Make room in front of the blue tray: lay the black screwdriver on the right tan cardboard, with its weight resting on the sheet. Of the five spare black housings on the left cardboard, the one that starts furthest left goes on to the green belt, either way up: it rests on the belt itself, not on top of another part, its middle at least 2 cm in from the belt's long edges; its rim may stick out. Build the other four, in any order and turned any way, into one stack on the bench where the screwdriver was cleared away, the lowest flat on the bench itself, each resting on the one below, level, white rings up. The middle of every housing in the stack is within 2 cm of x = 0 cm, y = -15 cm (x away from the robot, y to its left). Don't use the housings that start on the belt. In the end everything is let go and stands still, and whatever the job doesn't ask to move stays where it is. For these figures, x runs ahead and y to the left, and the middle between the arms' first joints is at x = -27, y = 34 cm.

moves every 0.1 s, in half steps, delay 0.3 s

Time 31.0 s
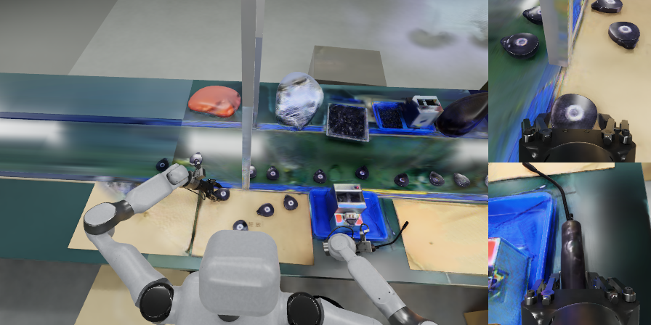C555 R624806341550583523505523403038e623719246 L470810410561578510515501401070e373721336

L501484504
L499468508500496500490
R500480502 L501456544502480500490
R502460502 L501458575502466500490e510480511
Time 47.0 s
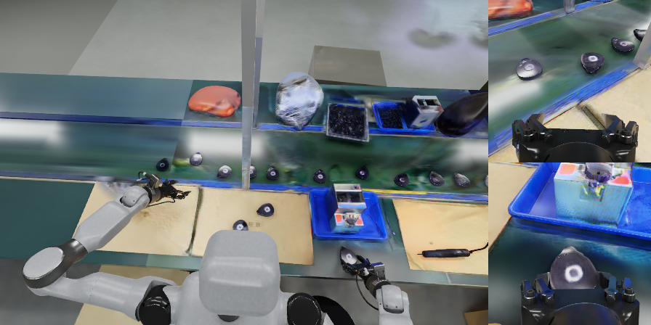C555 R613810334486572568598500521077e595722204 L425790411544570556578501438087e352708293

R410446520500462498500
R376464537500450498500
R371480546500446498500
R370488560500444500500
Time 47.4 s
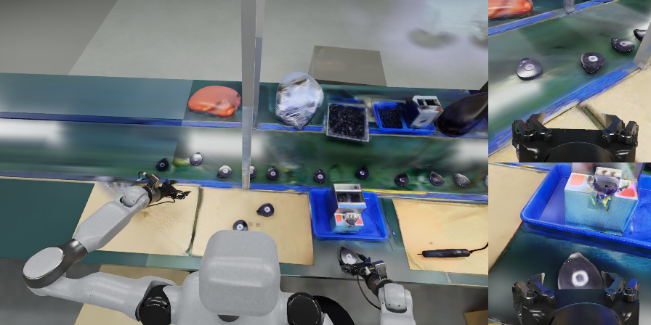C555 R608803334480573565596500529087e596720204 L425790411544570556578501438087e352708293

R379488571500444498500e586516610
R387488582500444498500e588518638
R396488589500448498500
R405492593500448498500
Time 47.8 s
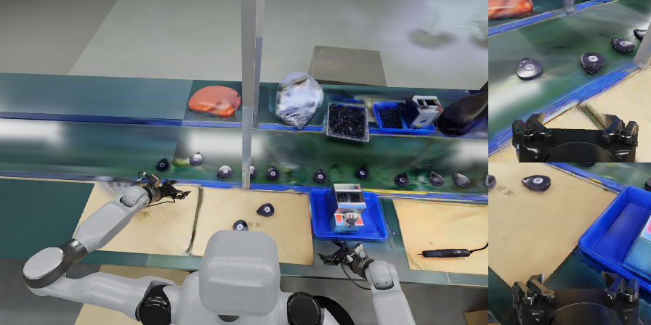C555 R583799343458574552578500563087e608719219 L425790411544570556578501438087e352708293

R410492599500448498500
R415490604502450498500
R415490606502450498500
R419490603502452498500
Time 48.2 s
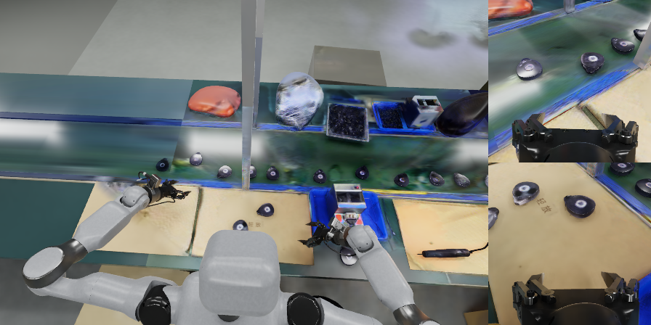C555 R560798360442575531548501588087e623720252 L425790411544570556578501438087e352708293

R423492603502454498500
R444492583502464498500
R459494565502476498500
R485498535502490500500
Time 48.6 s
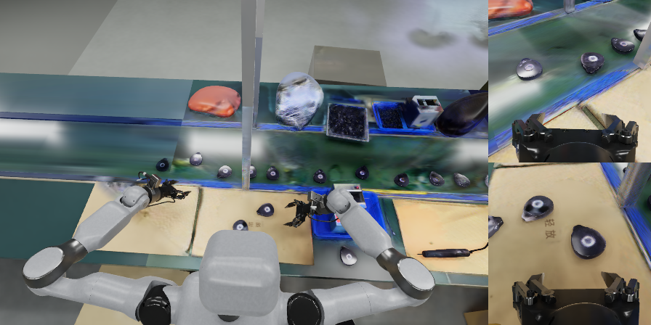C555 R542797379435576507512501599087e623719290 L425790411544570556578501438087e352708293

R494496515
R505498503
hold
hold
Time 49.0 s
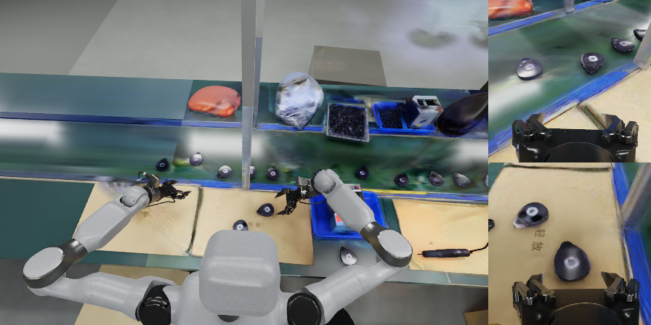C555 R534797389436577498497500600087e616718310 L425790411544570556578501438087e352708293

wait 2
R484512500
R470528501
R455544497
R450552493
R458546492
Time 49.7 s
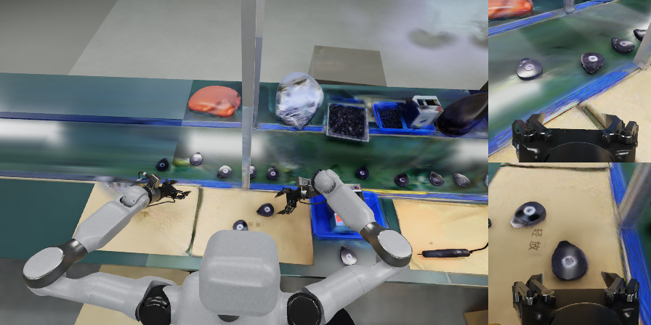C555 R533798390436577499498499600087e616719310 L425790411544570556578501438087e352708293

R468536491
R485518494
R493508493
hold
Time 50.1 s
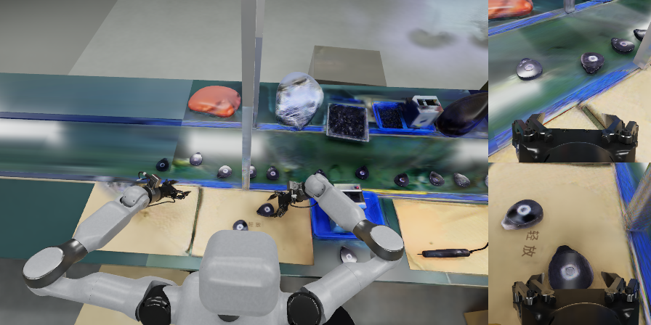C555 R525807390436576499498499600087e614721315 L425790411544570556578501438087e352708293

hold
hold
R498500498500498498467
R498500500500498500467
R500500500500500500476
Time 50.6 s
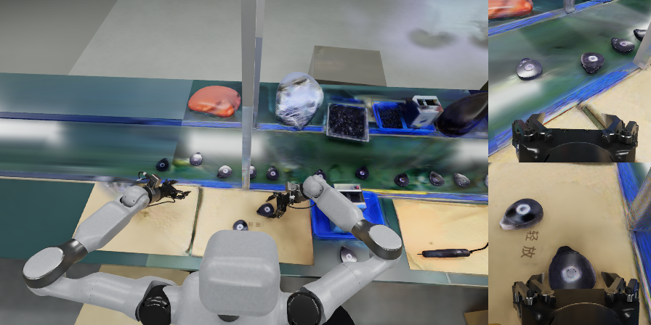C555 R524808390436577499498500600087e613722315 L425790411544570556578501438087e352708293

R502500502500500500485
R502500500500500500485
R500500500500500500485
R502478500e503482495
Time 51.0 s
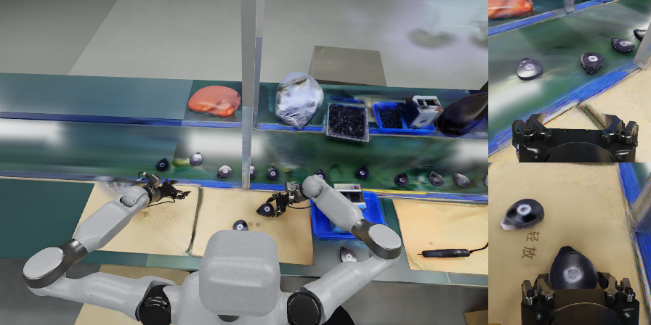C555 R524808389436577498497500600069e613721316 L425790411544570556578501438087e352708293

R504456497e506474489
R531444467502508500490
R557448433502516500490
R577468407500520500490
R575482396500518500490
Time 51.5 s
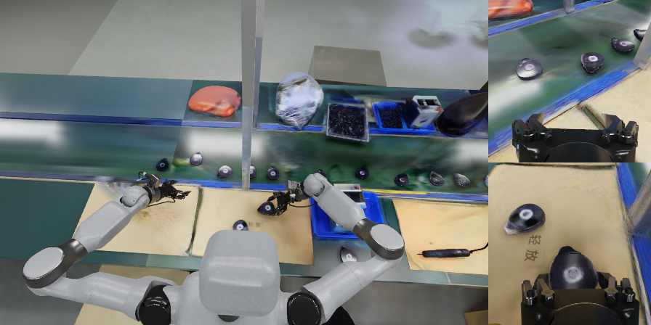C555 R525803388436577499498500600070e615719312 L425790411544570556578501438087e352708293

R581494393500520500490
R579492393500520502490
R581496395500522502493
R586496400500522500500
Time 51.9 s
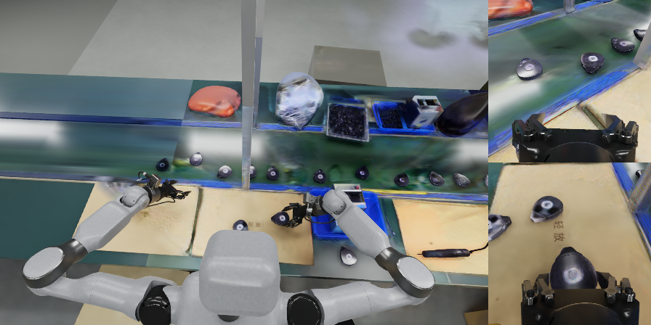C555 R542797371437577509513499599065e624718284 L425790411544570556578501438087e352708293

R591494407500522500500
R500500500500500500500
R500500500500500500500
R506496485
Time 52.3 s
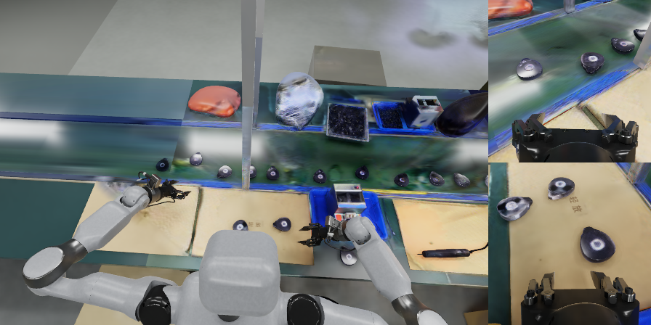C555 R561797350439577519529500596055e624721252 L425790411544570556578501438087e352708293

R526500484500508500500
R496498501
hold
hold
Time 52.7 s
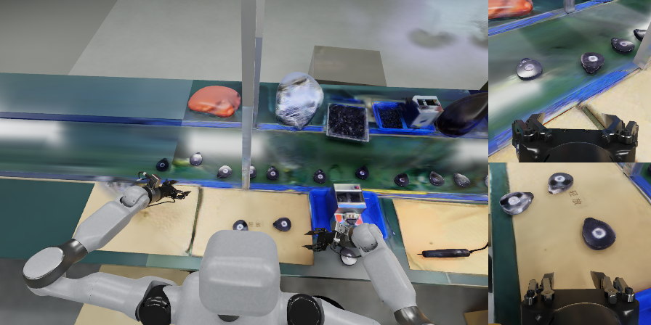C555 R563797348439577520532500595055e622722245 L425790411544570556578501438087e352708293

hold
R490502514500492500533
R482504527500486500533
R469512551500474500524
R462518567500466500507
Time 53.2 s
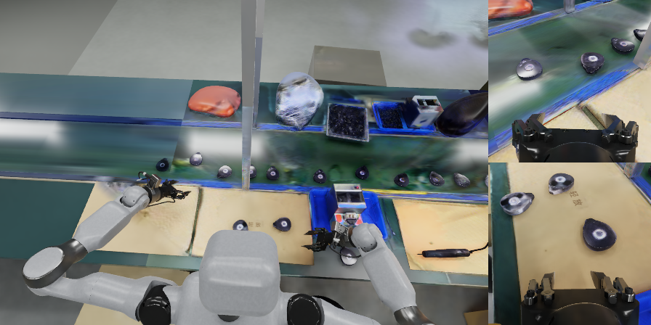C555 R563797348439577519530500595059e623722248 L425790411544570556578501438087e352708293

R455520578500462500500
R459522579498464498500
R469520565498472498500
R480516552500480498500
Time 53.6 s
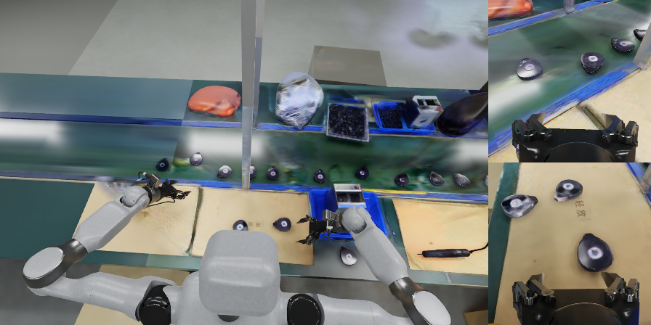C555 R554799359436576507510499600087e626720268 L425790411544570556578501438087e352708293

R482522525500490498500
R471526506
R477534495
R481536493
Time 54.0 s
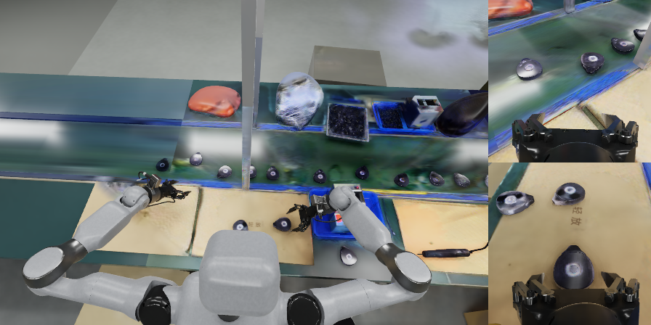C555 R547802371436577495490499600087e623718292 L425790411544570556578501438087e352708293

R493524495
R497510496
R500502498
hold
